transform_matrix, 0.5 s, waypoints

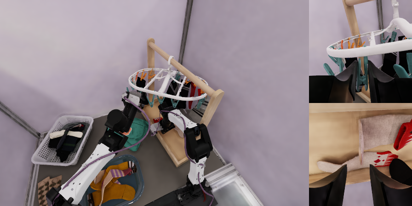R 396 -336 89, 18 1 -98, 97 16 18, 36. L 410 -155 468, 70 -64 32, -61 -77 -20, 17. Camera -59 -41 916, 63 -26 -73, -38 -92 0
right matrix: -0.161 0.971 0.177 0.396 0.987 0.161 0.015 -0.336 -0.014 0.177 -0.984 0.089; gripper: 0.036
left matrix: -0.374 -0.609 0.700 0.410 0.054 -0.767 -0.639 -0.155 0.926 -0.201 0.319 0.468; gripper: 0.017

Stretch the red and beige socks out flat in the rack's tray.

right matrix: -0.243 0.952 0.187 0.408 0.970 0.238 0.048 -0.337 0.001 0.194 -0.981 0.058; gripper: 0.000
left matrix: -0.371 -0.610 0.700 0.410 0.054 -0.767 -0.639 -0.155 0.927 -0.200 0.317 0.469; gripper: 0.012
